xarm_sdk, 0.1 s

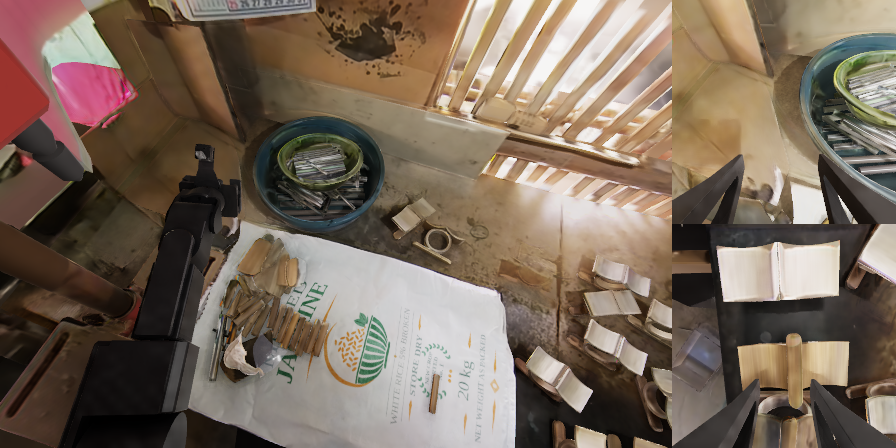R 81 -510 147, 10 26 -96, 94 -34 0, 38. L 613 265 214, 85 6 -52, -1 -99 -13, 57. Base. Camera 218 24 726, 50 -1 -87, 0 -100 1
right.set_servo_cartesian([80.7, -510.0, 147.0, 179.8, -15.9, 70.0])
right.set_gripper_position(327)
left.set_servo_cartesian([612.6, 264.6, 214.1, -166.2, -57.7, -12.0])
left.set_gripper_position(483)
base.move(0.0, 0.0, 0.0)

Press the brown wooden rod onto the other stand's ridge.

right.set_servo_cartesian([92.8, -483.7, 147.0, 179.5, -15.9, 62.0])
right.set_gripper_position(342)
left.set_servo_cartesian([612.7, 264.6, 214.1, -166.2, -57.7, -12.0])
left.set_gripper_position(494)
